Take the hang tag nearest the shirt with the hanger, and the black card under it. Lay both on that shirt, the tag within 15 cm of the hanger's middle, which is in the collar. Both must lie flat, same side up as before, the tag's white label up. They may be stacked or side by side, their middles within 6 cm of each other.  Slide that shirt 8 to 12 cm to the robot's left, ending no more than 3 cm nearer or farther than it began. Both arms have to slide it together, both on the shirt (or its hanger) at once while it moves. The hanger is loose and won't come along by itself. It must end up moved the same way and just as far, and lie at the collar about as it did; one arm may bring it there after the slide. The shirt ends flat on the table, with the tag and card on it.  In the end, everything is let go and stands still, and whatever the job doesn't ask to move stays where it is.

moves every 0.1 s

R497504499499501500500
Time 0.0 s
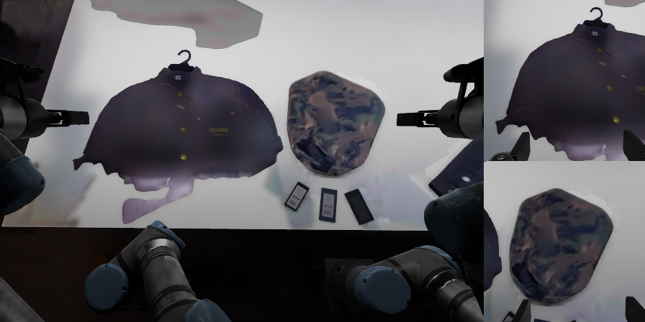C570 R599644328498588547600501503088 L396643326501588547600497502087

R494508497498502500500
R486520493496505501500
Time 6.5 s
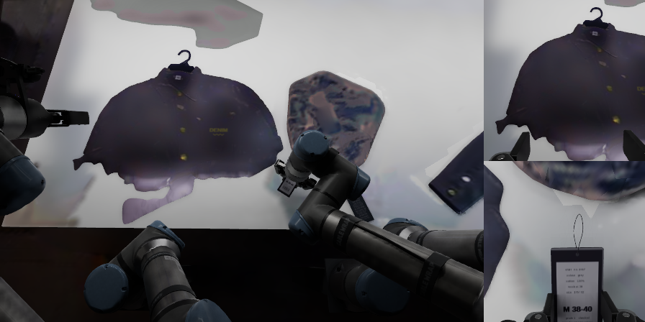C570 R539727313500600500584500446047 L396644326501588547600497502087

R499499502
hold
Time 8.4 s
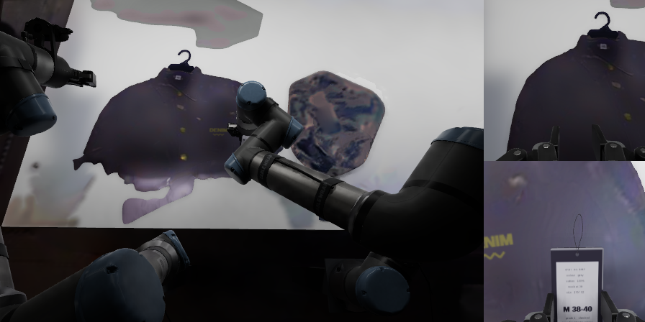C570 R499727355498600508600503492047 L389661366504591541600498494034

R424500579505473500490 L485536583496505501500
R424500578505473500490 L485536583496506501500
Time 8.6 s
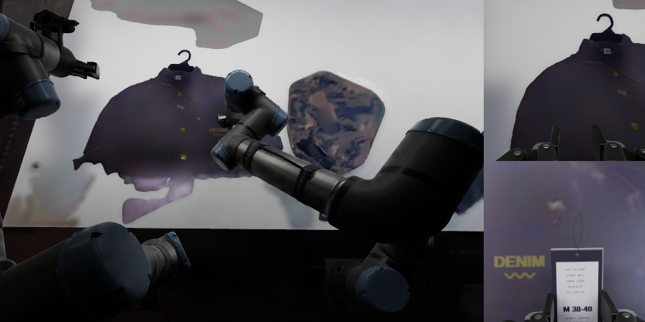C570 R490726365497599510600503503047 L388665376504592540600499492034

R424499578505473500490 L485536582497506501500
R424499578505474500490 L485536582497506501500
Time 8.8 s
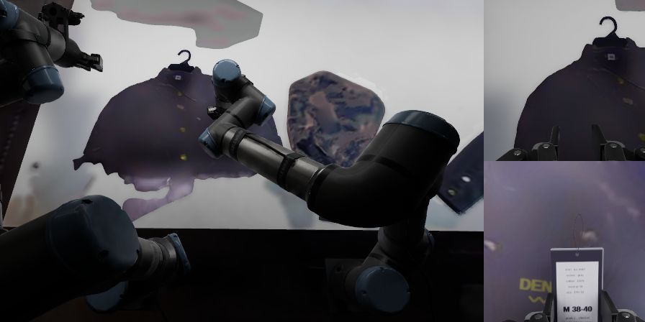C570 R481726375495599512599503515047 L386669386505592538599499489034

R424499578505474500490 L485536582497505501500
R424499578505474500490 L485536582497505501500
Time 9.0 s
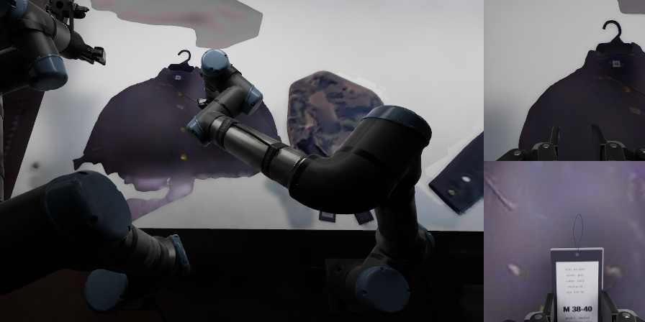C570 R472726385494599513597502525047 L384674395506593537599499487034

R425501577505475500490 L485536582496505501500
R426503576504475500490 L485536582496505501500
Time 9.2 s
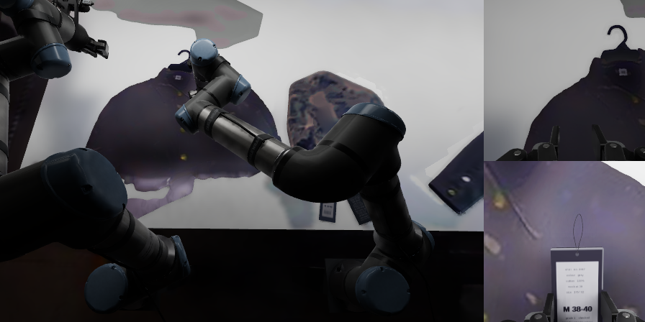C570 R463726394493599515593502536047 L383678405506593535599499485034

R433511568504478500490 L485536579496505501500
R440519561503481500490 L486535577496505501500
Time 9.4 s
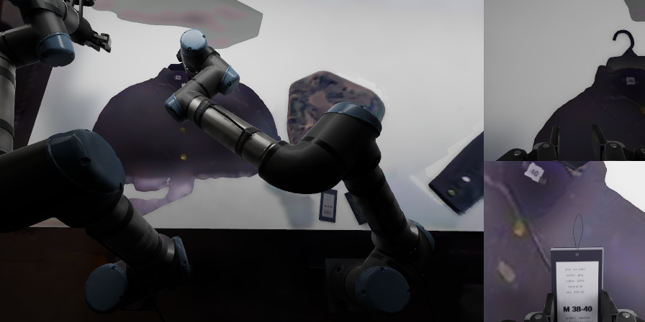C570 R455727403491598515590501545047 L381682415506594534599499483034

R454529547502486500490 L487532570497505501500
R465537536502491500490 L489529563497505501500
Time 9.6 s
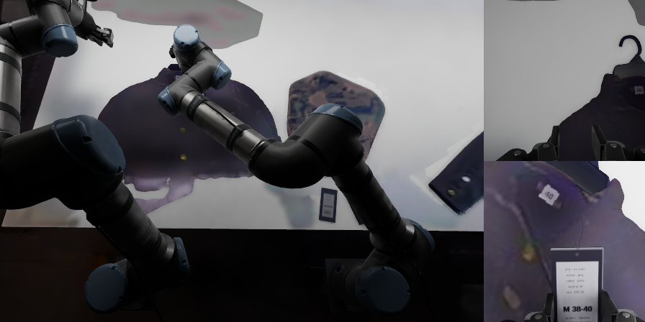C570 R449730410490598516586500550047 L380686424507594532598500481034

R476536524501495500490 L491524553498504501500
R484534516 L492521544498503501500
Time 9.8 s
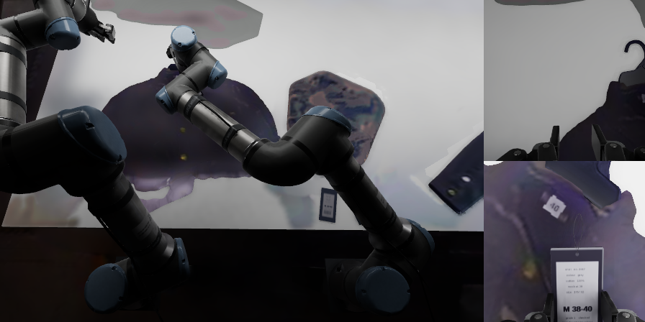C570 R446734413490598516585500553047 L378689431507595531598500479034

R490527510 L494516533
R494521506 L496512524
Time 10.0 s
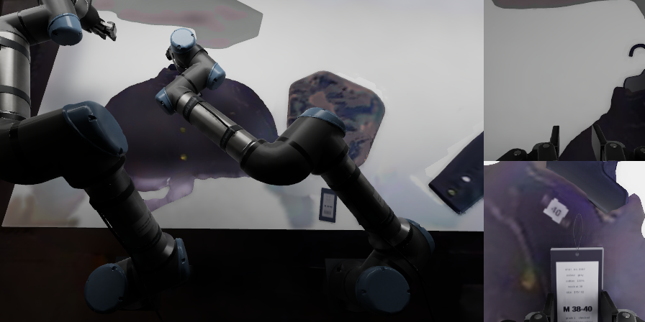C570 R444738415490598516585500553047 L378691435507595531598500479034

R497514503 L498508515
R498509501 L499505509
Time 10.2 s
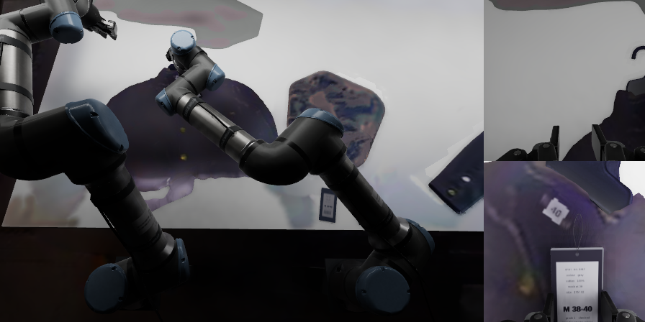C570 R444740415490598516585500553047 L377692437507595530598500478034

R499505501 L500503505
R499502500 L500501503
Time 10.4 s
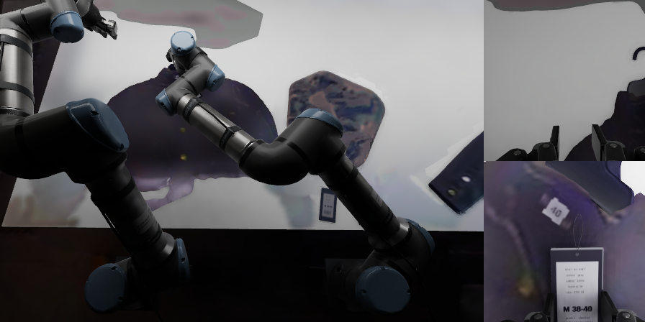C570 R444740415490598516585500553047 L377692438507595530598500478034

hold
hold
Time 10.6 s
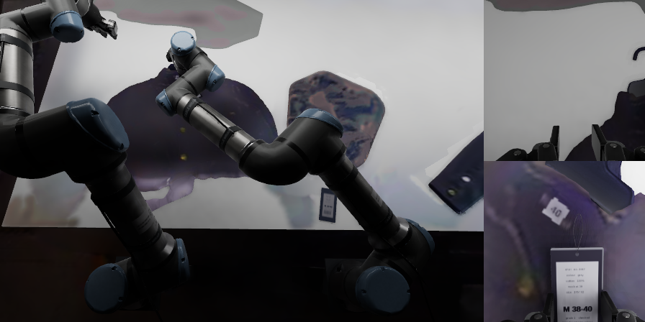C570 R444741415490598516585500553047 L377692438507595530598500478034

hold
hold
